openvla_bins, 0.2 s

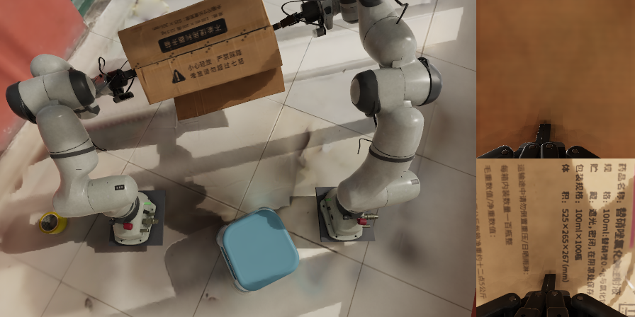R 138 -502 1067, -92 31 22, -10 36 -93, 0. L -390 -381 1179, 94 -25 -21, 12 -35 93, 0. Camera 1335, -1 -29 -96

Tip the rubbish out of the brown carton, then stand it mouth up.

128 129 128 128 128 128 0 128 128 127 129 128 128 0
